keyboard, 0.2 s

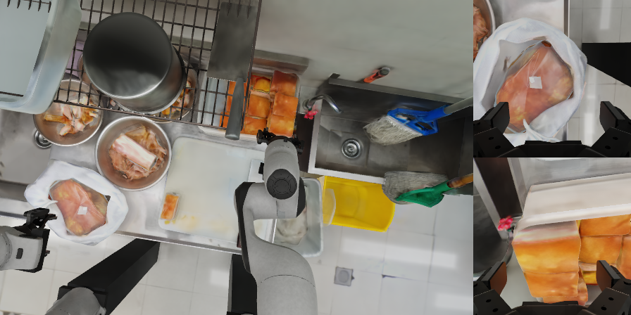R 148 958 129, 13 87 47, -97 1 24, 85. L -498 809 -163, 1 100 -4, -15 -4 -99, 85. Camera 1118, 1 100 6, 100 -1 0

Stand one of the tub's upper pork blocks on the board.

R> a1
